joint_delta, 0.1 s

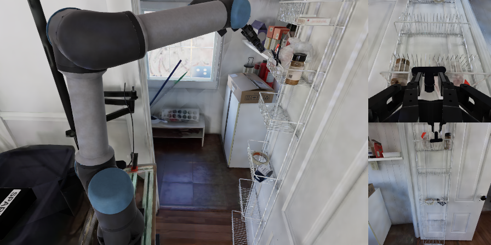R joints -145 -84 76 -117 -123 218, 520 364 537, 70 -17 -69, 23 97 -1, 27. Camera 167 -381 672, 8 85 -53, 100 -8 2

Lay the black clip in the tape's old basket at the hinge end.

R499500492503498497501
